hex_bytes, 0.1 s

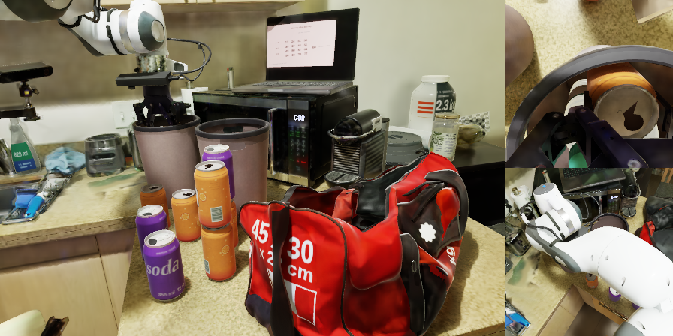R -270 220 933, -1 100 -5, -99 0 16, 58. Camera 438, -2 33 94, 100 5 0

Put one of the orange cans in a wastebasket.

7E98028B88008008008F2
